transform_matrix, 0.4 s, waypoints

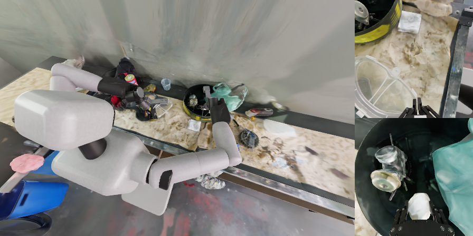R 587 -323 100, 48 17 -86, 34 -94 1, 46. L 351 -9 147, 12 -27 -95, -96 -28 -4, 3. Camera -21 -293 850, 50 16 -85, 31 -95 0
right matrix: 0.806 0.340 0.485 0.587 0.295 -0.940 0.168 -0.323 0.513 0.007 -0.858 0.100; gripper: 0.046
left matrix: 0.252 -0.960 0.122 0.351 -0.922 -0.276 -0.271 -0.009 0.294 -0.044 -0.955 0.147; gripper: 0.003

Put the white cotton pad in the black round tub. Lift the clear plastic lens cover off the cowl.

right matrix: 0.811 0.339 0.477 0.591 0.294 -0.941 0.168 -0.322 0.506 0.005 -0.863 0.057; gripper: 0.001
left matrix: 0.029 -0.991 0.129 0.356 -0.949 -0.068 -0.309 0.008 0.315 -0.113 -0.942 0.152; gripper: 0.000
